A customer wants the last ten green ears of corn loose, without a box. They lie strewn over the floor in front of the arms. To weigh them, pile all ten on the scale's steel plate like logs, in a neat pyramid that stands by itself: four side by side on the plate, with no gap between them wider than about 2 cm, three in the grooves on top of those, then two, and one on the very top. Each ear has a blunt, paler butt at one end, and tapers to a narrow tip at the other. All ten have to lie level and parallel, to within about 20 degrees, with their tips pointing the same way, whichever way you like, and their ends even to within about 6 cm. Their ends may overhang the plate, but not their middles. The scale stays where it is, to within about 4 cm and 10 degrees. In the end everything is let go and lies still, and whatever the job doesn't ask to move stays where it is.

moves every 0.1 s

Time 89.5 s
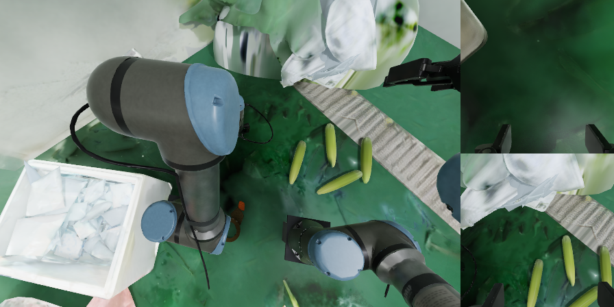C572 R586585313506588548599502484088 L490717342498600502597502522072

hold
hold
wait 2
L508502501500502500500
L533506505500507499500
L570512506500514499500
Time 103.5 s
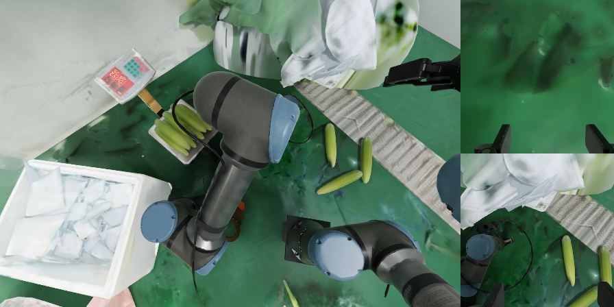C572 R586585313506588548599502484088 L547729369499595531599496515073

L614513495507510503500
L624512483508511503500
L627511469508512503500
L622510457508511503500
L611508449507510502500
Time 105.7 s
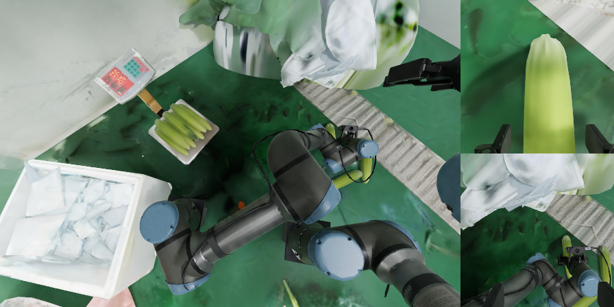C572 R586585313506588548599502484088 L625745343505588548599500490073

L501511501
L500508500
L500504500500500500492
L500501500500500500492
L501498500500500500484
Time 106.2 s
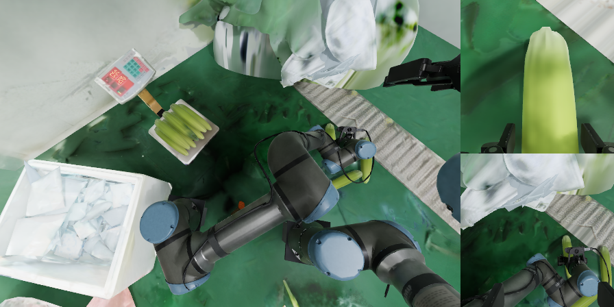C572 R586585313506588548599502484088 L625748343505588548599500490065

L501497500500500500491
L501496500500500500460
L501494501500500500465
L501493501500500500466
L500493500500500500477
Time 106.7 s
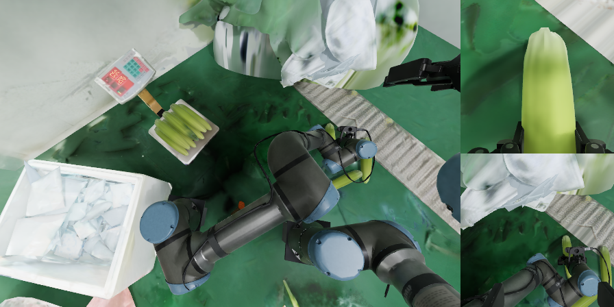C572 R586585313506588548599502484088 L625747343504588548599501490045

L501488500500500499478
L501483501500500499478
L502479501
L501479502
L501480501
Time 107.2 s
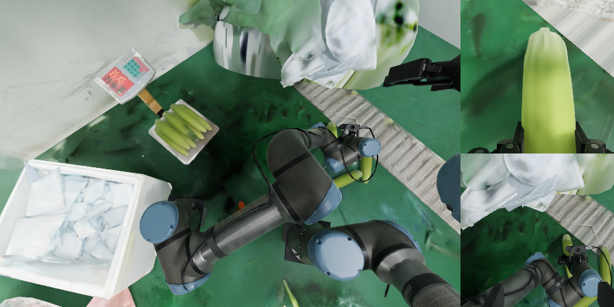C572 R586585313506588548599502484088 L625740343505588548599500490045

L501481501
L501481501
L501487500
L501492500
L501497500
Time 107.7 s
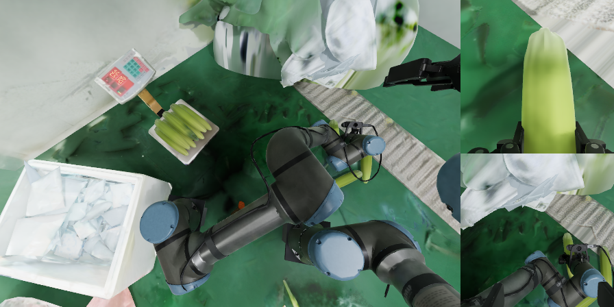C572 R586585313506588548599502484088 L625736343505588548599500490045

L501497500
L501498501
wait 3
L496498503
L483496512500499501490
L464493524500497502490
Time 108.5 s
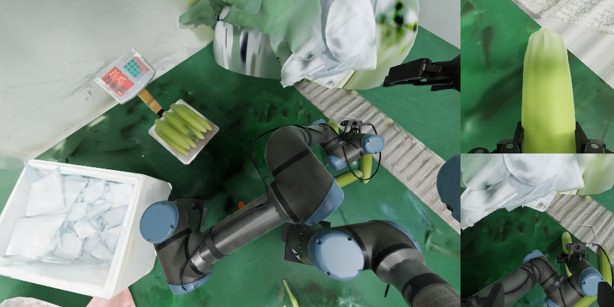C572 R586585313506588548599502484088 L622734345504588548600501490045

L444490536500495502490
L426487542500494503490
L411484543500494503490
L401482539499493503490
L393480533499492503490
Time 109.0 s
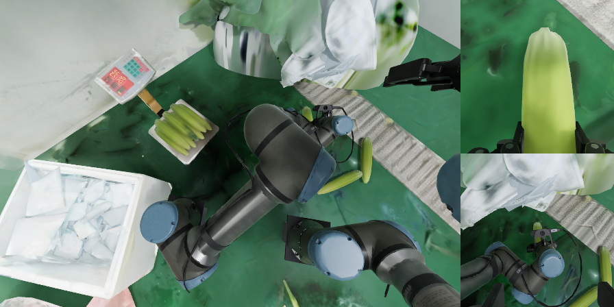C572 R586585313506588548599502484088 L585728363495588547600505500045

L390480524499492503490
L391481514499493504490
L397482505499493503490
L408484498499493503490
L423487494499494502490
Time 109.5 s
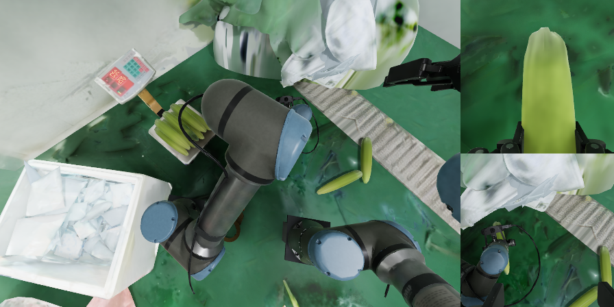C572 R586585313506588548599502484088 L540719368486588544599510512045

L442490493499496502490
L464494494
L484497497
L496500499
hold
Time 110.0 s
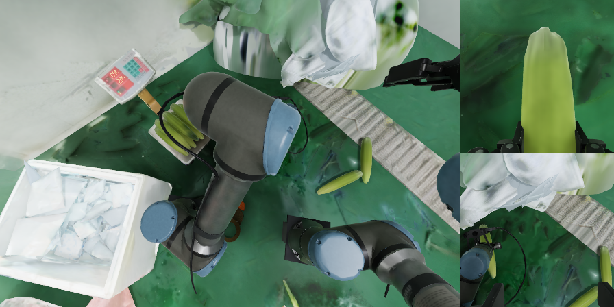C572 R586585313506588548599502484088 L527717366484589543598511514045

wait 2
L493499503500499500490
L473495511500496499490
L444489521501491499490
L415483527502487498490
L392479527502483498490
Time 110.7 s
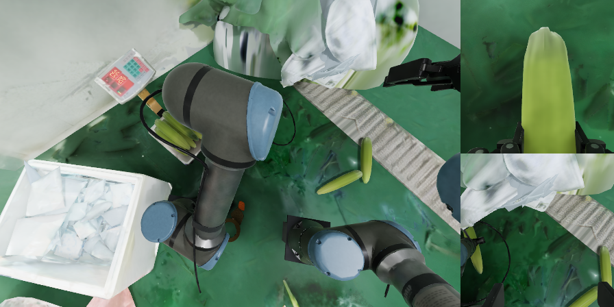C572 R586585313506588548599502484088 L506713374480588542596509526045

L374476521502481497490
L362474511503479497490
L358473497504478498490
L361473483505478499490
L371474470504478499490
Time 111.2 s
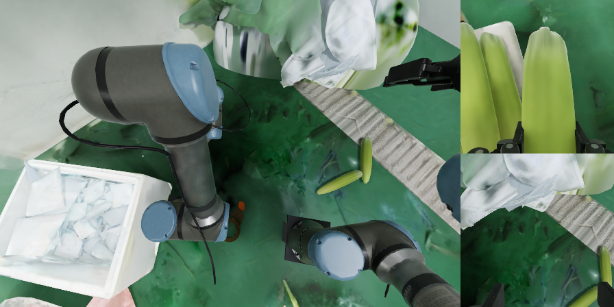C572 R586585313506588548599502484088 L444701375469587539583504556045

L385476461504480499490
L403479457504482500490
L422483459504485501490
L444488465503488501490
L466492477501492500490
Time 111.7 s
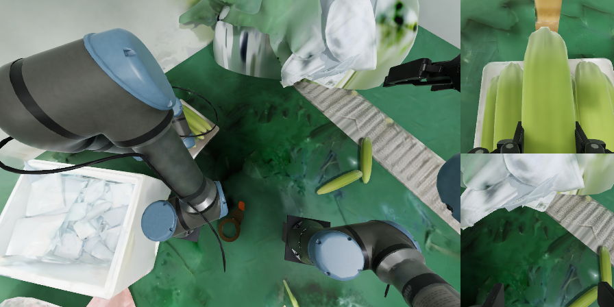C572 R586585313506588548599502484088 L406693359460585535566500575045

L486497489500497500490
L497499497
hold
hold
hold
L501507499
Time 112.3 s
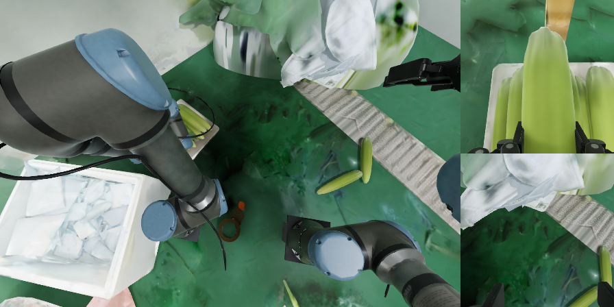C572 R586585313506588548599502484088 L404692357460585534565500576045

L500513499
L500518500
L500517500
L500517500
L500515500
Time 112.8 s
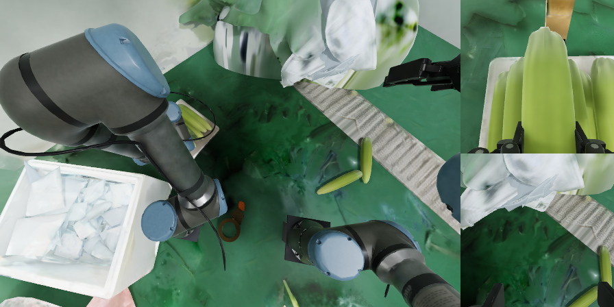C572 R586585313506588548599502484088 L404699357460585534565500576045

L499513500
L499510500
L499506500
L500504500
L500502500500500500514
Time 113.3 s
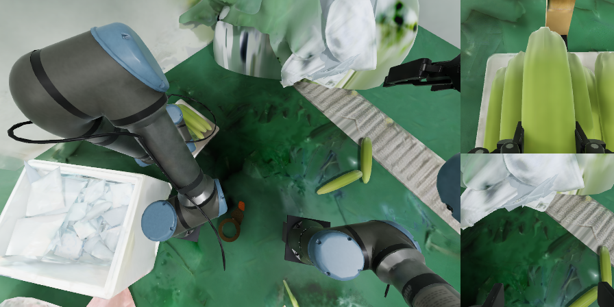C572 R586585313506588548599502484088 L404703357460585534565500576045

L500502500500500500505
L500501501500500500505
hold
L500495500
L500489499
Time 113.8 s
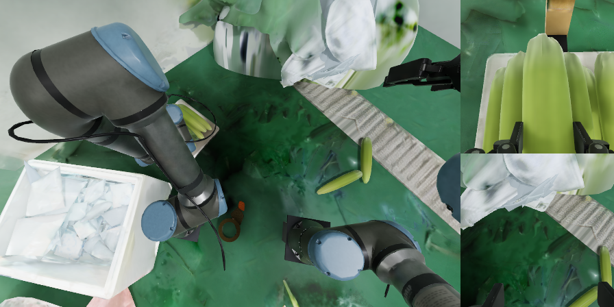C572 R586585313506588548599502484088 L404702357460585534565500576050

L500484500
L500484500
L500484500
L500483500
L500483500500500500523
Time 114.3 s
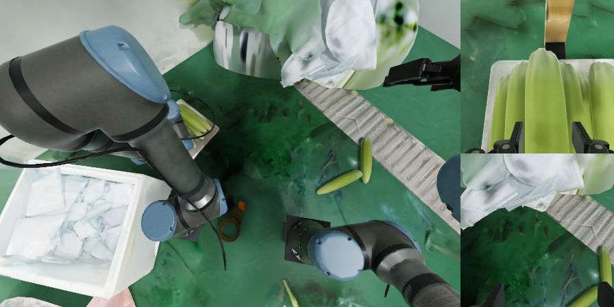C572 R586585313506588548599502484088 L404695357460585534565500576050

L500483500500500500523
L500486500500500500522
L500488500500500500509
L500494500
L500497500
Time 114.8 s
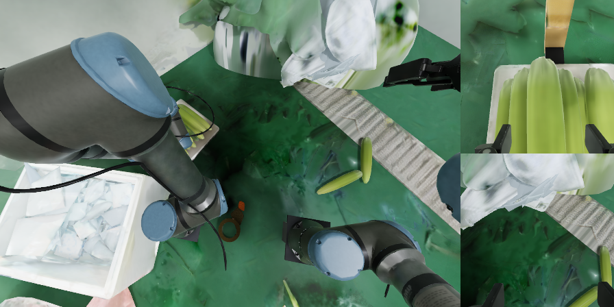C572 R586585313506588548599502484088 L404689357460585534565500576072

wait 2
L504501503500501500500
L518506510498506499500
L539513520495512499500
L563521528491519499500
L583527531489524499500
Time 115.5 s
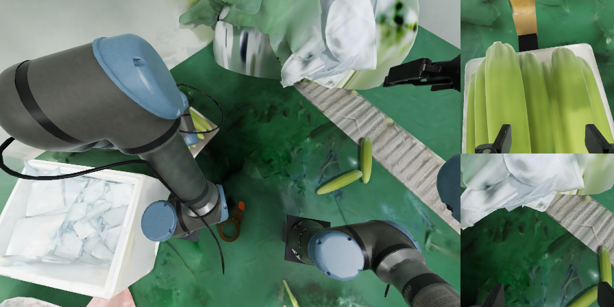C572 R586585313506588548599502484088 L420694364466588534577505564072

L602531528487529500500
L617535521485532501500
L629537510484535502500
L634538496484535503500
L635538481485535504500
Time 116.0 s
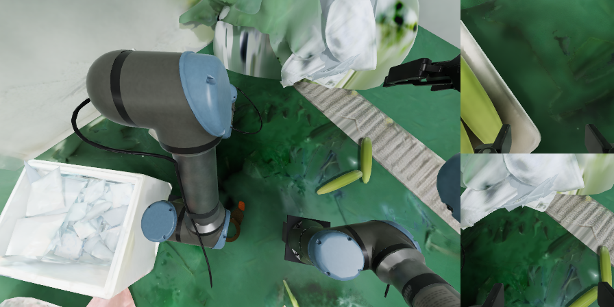C572 R586585313506588548599502484088 L475710369480594526597517515072

L630537467486534506500
L618534458487532506500
L603530452488529506500
L584525454490524506500
L562519460493518505500
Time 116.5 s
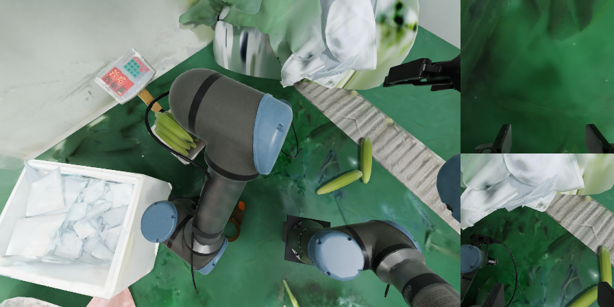C572 R586585313506588548599502484088 L523724350481597517591524467072

L537512474496511503500
L515506487498505501500
L504502497
hold
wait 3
L507502499500501500500
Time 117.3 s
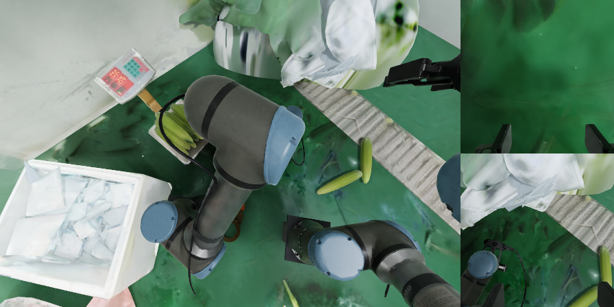C572 R586585313506588548599502484088 L529726345481597516588524460072

L529504498499505499500
L560507493497511498500
L591510485495517496500
L614512471494521496500
L628513455493524495500
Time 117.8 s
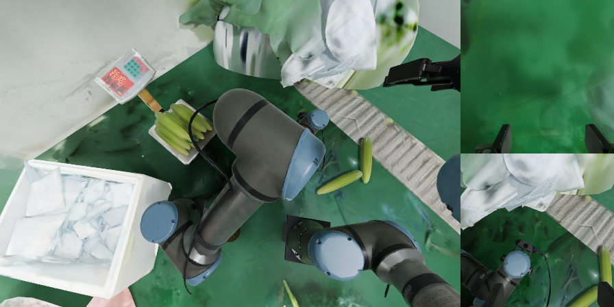C572 R586585313506588548599502484088 L564730338488598514578518441072

L635513438492525495500
L631512422492526495500
L621510410492525496500
L603508404493523497500
L583505410493520498500
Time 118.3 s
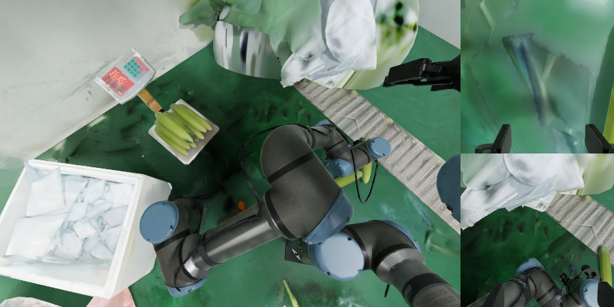C572 R586585313506588548599502484088 L618734300498600504551504414072

L561504425495515498500
L536502452496510499500
L515502477499504499500
L503500494
hold
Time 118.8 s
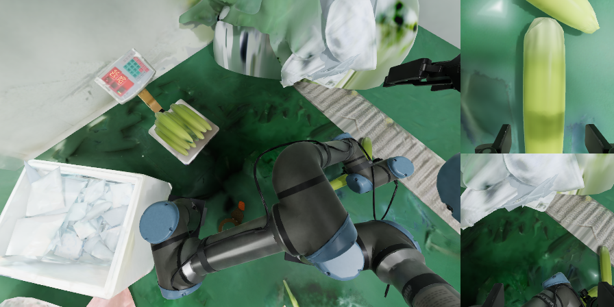C572 R586585313506588548599502484088 L630735284500600500540500409072

hold
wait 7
L501506502
L501512503500501500500
L501512503
L499513502
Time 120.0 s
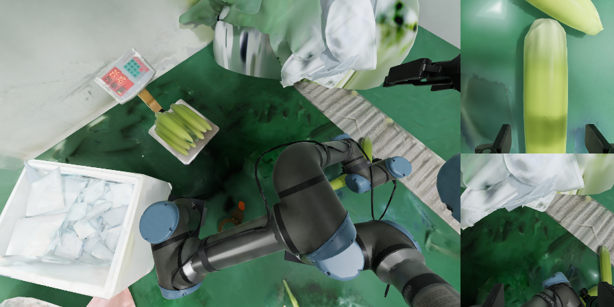C572 R586585313506588548599502484088 L631738284500600500540500408072

L500514501
L500519501
L500519501
L499519500
L499516500
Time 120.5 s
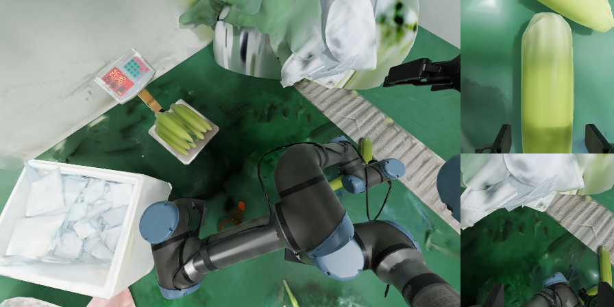C572 R586585313506588548599502484088 L631745284500600500540500408072

L499513500
L500510501
L500507501499500501492
L500503501499500501492
L499501500500500501485
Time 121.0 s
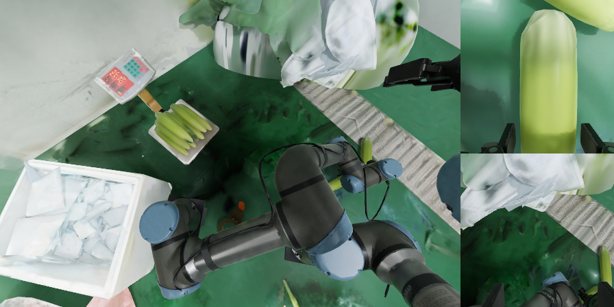C572 R586585313506588548599502484088 L631747285500600500540500408064

L498500500500500500492
L499499500500500500460
L500497499500500500465
L500495501500500500466
L500495501500500500477
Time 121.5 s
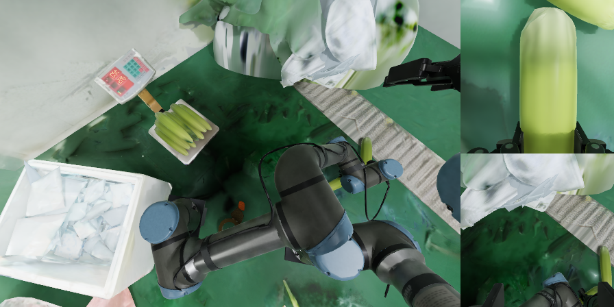C572 R586585313506588548599502484088 L631746284500600500540500408045

L500490500500500500477
L500487500500500500477
L500482500
L500483500
L500483500
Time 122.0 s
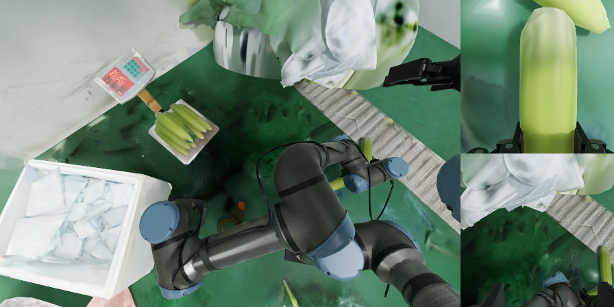C572 R586585313506588548599502484088 L631740284500600500540500408045

L500483500
L500483500
L500489500
L500496500
hold
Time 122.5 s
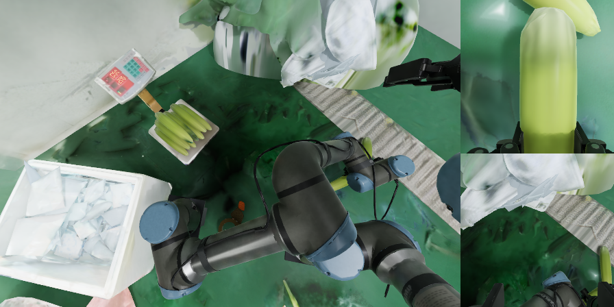C572 R586585313506588548599502484088 L631735285500600500540500408045

hold
L495500509500499500490
L480501532500493500490
L457502564500486500490
L433502592500478500490
L410502605501474500490
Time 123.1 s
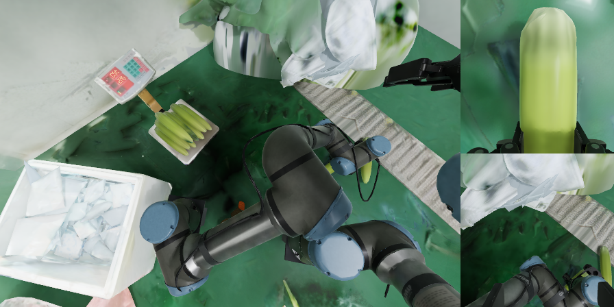C572 R586585313506588548599502484088 L614736308500600500556500417045

L391500606501470500490
L425499566501480500490
L418498560500479500490
L408499555501478500490
L374498564501471501490
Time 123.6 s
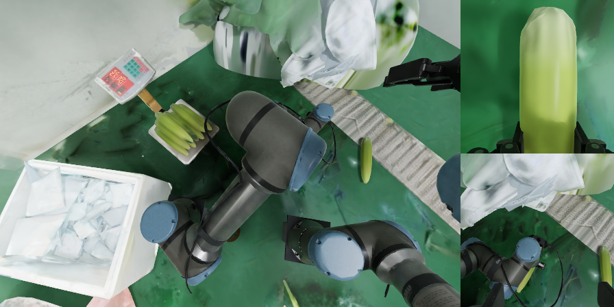C572 R586585313506588548599502484088 L565736345499600501586502449045

L390496545501475500490
L413496529500480500490
L445497516500487500490
L477499506500494500490
L494499502
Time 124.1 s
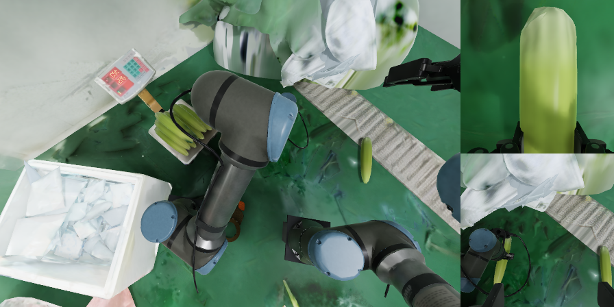C572 R586585313506588548599502484088 L541735353498600501594502466046

hold
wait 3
L494498505500498500490
L478490517501493500490
L452480532501486500490
L423469545501479500490
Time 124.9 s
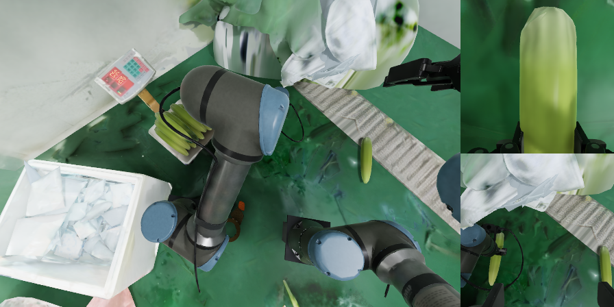C572 R586585313506588548599502484088 L531730360498600502597502477046

L399461550501473500490
L380455548501468500490
L366453539501464500490
L357453527502462500490
L355454512502462500490
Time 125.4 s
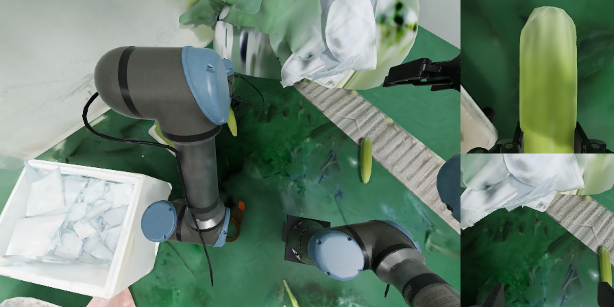C572 R586585313506588548599502484088 L474710379497600503596502529046

L361458496502464500490
L373462484501466500490
L390468475501469500490
L411474473501473500490
L434481475501480500490
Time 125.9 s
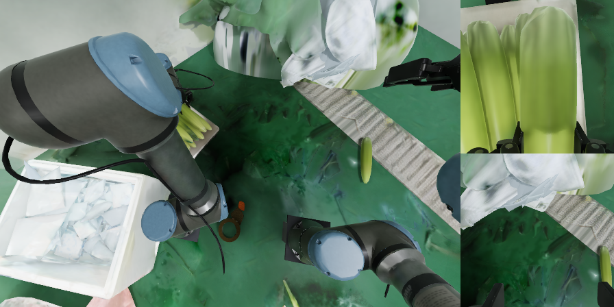C572 R586585313506588548599502484088 L422695372496600504571501571046

L461489483501487500490
L483495492500495500490
L497500498
hold
hold
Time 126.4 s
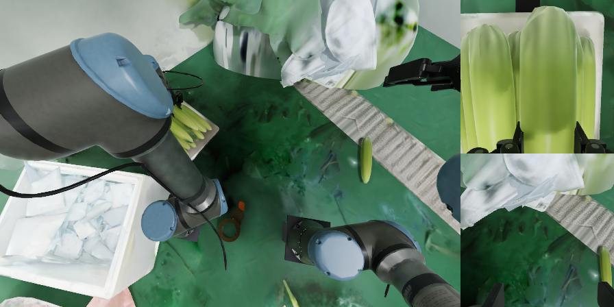C572 R586585313506588548599502484088 L415693368495600504565500576046

hold
L500506500
L500512500
L500517500
L500518499
L500518499
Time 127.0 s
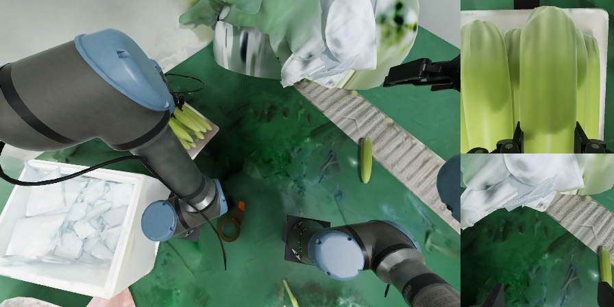C572 R586585313506588548599502484088 L415698369495600504565500576046

L500516499
L500513499
L500510499
L500507499
L500505499
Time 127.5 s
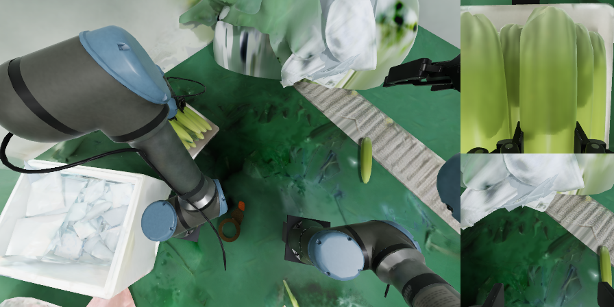C572 R586585313506588548599502484088 L415703369495600504565500576046

L500503499500500500514
L500502499500500500506
L500502499500500500506
hold
L500495499
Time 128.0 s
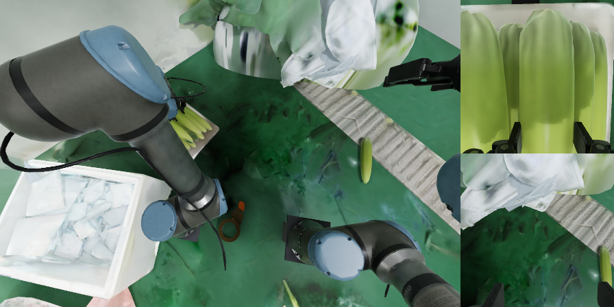C572 R586585313506588548599502484088 L415703369495600504565500576051

L500489499
L500483500
L500483501
L500482501
L500483501
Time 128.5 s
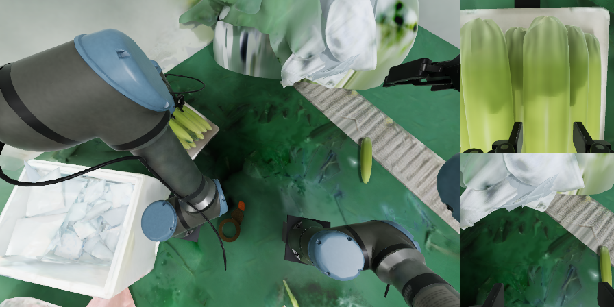C572 R586585313506588548599502484088 L415697368495600504565500576051

L500482501500500500521
L500483501500500500521
L500485500500500500536
L500487500500500500523
L500492501500500500514
